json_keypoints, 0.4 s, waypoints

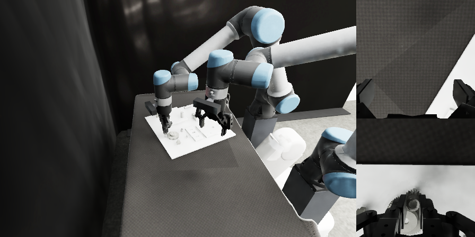R 620 -100 65, -1 0 -100, 32 -95 0, 14. L 449 119 207, 0 0 -100, 71 -70 0, 85. Camera 672 709 696, -12 -81 -57, -99 15 -1
{"right": {"points": [620.5, -100.4, 185.4, 614.2, -83.9, 65.5, 625.1, -116.6, 65.4]}, "left": {"points": [450.0, 119.2, 327.4, 486.7, 82.4, 207.2, 412.2, 156.0, 207.6]}}

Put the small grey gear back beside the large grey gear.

{"right": {"points": [621.6, -100.5, 188.9, 618.1, -90.9, 69.0, 624.6, -110.2, 68.9]}, "left": {"points": [449.6, 119.6, 327.4, 486.3, 82.7, 207.3, 411.9, 156.6, 207.6]}}
